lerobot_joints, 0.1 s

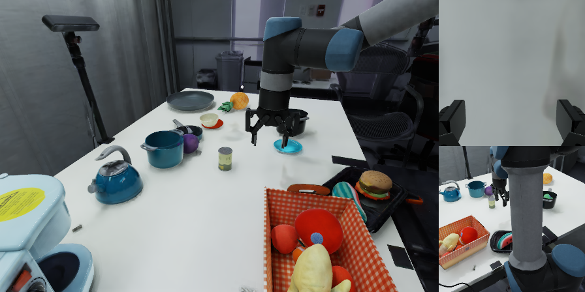R joints -198 -76 110 -124 -90 65, 541 -37 111, -1 -1 -100, -99 -13 1, 67. Camera 503 538 425, 26 -82 -50, -95 -30 0
{"j1.pos": -198.1, "j2.pos": -76.4, "j3.pos": 110.0, "j4.pos": -123.6, "j5.pos": -90.2, "j6.pos": 64.5, "grip.pos": 79}

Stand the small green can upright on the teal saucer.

{"j1.pos": -195.3, "j2.pos": -63.9, "j3.pos": 92.4, "j4.pos": -118.3, "j5.pos": -90.2, "j6.pos": 67.4, "grip.pos": 79}
